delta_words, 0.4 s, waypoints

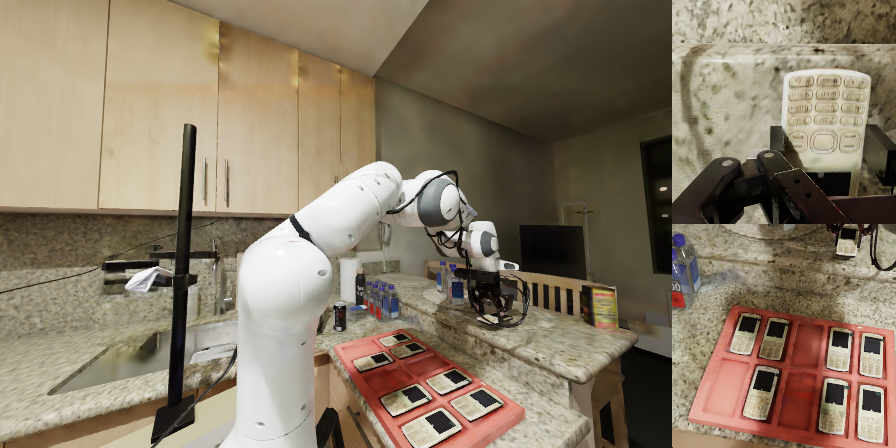R 563 307 705, 4 100 -2, -40 4 92, 55. Camera 467, 0 -5 100, 100 1 0

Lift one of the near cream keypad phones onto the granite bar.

R right 7 down 22 away 4 tipaway 1 ccw 1 tipleft 2 close 14
